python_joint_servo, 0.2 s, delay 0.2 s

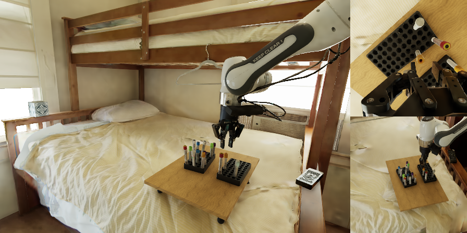R joints -22 8 15 -119 -3 128 23, 566 -74 338, 0 0 -100, 47 88 0, 34. Camera 194 599 617, 69 -69 -22, -70 -71 3
arm.servo_j([-0.377, 0.144, 0.255, -2.085, -0.059, 2.240, 0.399])
arm.gripper.move(0.034)

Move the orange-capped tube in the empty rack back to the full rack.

arm.servo_j([-0.376, 0.172, 0.252, -2.082, -0.070, 2.262, 0.406])
